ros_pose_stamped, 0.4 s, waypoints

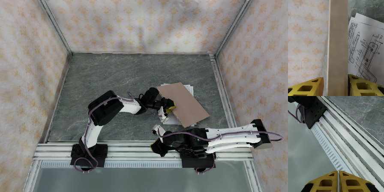R 0 -42 140, 1 71 -70, 65 -54 -54, 0. L 235 -176 92, -3 -94 -34, -22 34 -91, 25. Camera -165 10 949, 49 -1 -87, 1 -100 1
right_pose: {position: {x: -0.0005, y: -0.0418, z: 0.1397}, orientation: {x: -0.866, y: -0.315, z: -0.139, w: 0.362}}
right_gripper: {position: 0.0000}
left_pose: {position: {x: 0.2353, y: -0.1756, z: 0.0923}, orientation: {x: 0.084, y: -0.815, z: 0.568, w: 0.076}}
left_gripper: {position: 0.0254}

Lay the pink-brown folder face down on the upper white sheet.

right_pose: {position: {x: -0.0005, y: -0.0419, z: 0.1390}, orientation: {x: -0.868, y: -0.313, z: -0.138, w: 0.360}}
left_pose: {position: {x: 0.2367, y: -0.1802, z: 0.0796}, orientation: {x: 0.059, y: -0.795, z: 0.600, w: 0.062}}
left_gripper: {position: 0.0401}
